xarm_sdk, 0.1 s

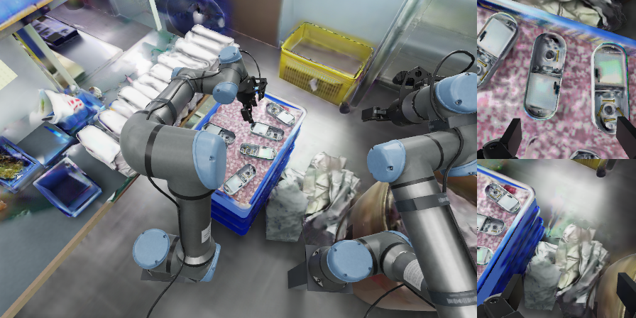R 377 -369 424, 48 0 -88, -2 -100 -1, 87. L 580 2 166, -4 -33 -94, -99 13 0, 88. Camera -136 39 1046, 49 2 -87, 6 -100 1
right.set_servo_cartesian([377.1, -369.5, 423.6, -179.7, -28.9, -1.2])
right.set_gripper_position(847)
left.set_servo_cartesian([580.3, 2.0, 166.4, -179.7, -19.7, -97.4])
left.set_gripper_position(850)

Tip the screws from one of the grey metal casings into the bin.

left.set_servo_cartesian([609.2, -56.2, 70.3, -179.8, -19.7, -106.0])
